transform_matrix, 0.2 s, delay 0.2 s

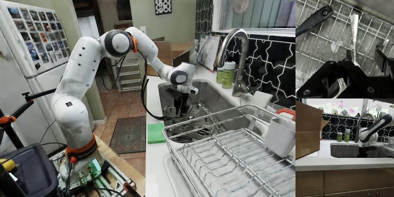R 591 -138 130, -18 9 -98, 36 93 1, 45. Camera -113 -626 683, 60 67 -44, 70 -70 -11
matrix: -0.914 0.362 -0.184 0.591 0.352 0.932 0.085 -0.138 0.202 0.013 -0.979 0.130; gripper: 0.045

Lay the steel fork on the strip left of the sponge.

matrix: -0.909 0.368 -0.194 0.594 0.360 0.930 0.079 -0.145 0.209 0.002 -0.978 0.127
